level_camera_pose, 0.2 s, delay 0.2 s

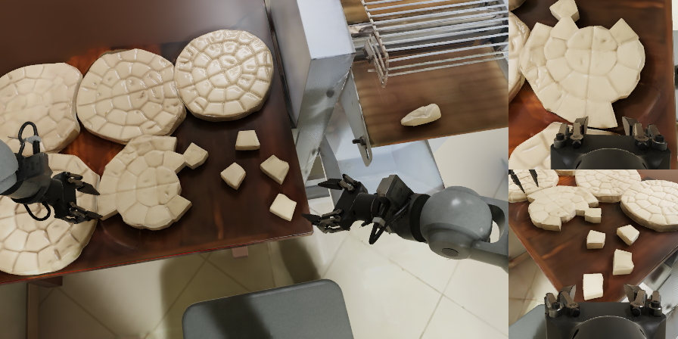R 119 829 261, -58 74 33, 50 0 87, 75. L -343 894 271, 33 94 8, 25 0 -97, 53. Camera 947, 0 93 37, 100 0 0
R530707315442574533550500587075 L414724318533594508525500403053

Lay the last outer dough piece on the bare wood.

L416728319533594508525500403054
